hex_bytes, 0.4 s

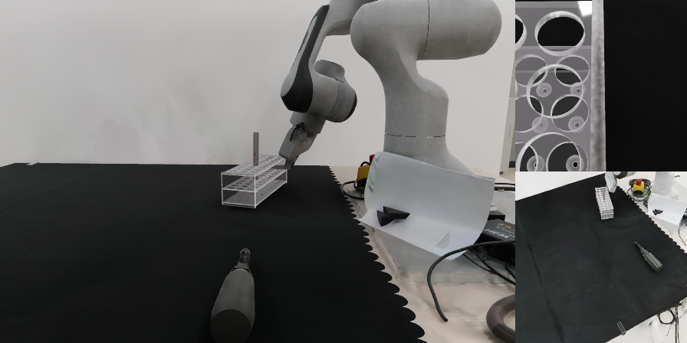R 87 208 1085, -34 93 13, 36 1 93, 5. Camera 272, 0 21 98, 100 0 0

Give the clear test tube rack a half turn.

91B8447E98C780860FFFF
